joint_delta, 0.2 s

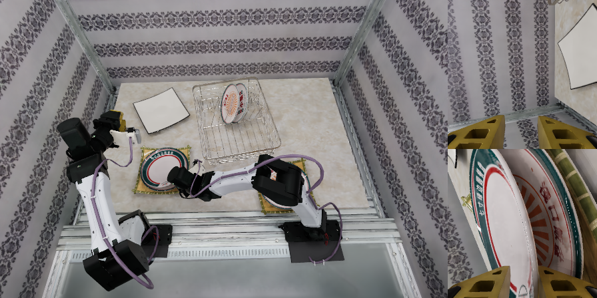R joints 73 121 76 2 21 108, 205 198 59, 53 56 -64, -44 -47 -77, 17. L joints 28 49 52 -23 38 102, 299 334 317, 93 -23 -29, -29 6 -96, 22. Camera -196 -2 939, 51 1 -86, -2 -100 -2

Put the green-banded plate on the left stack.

R513386435409503508499 L344495479524324362501
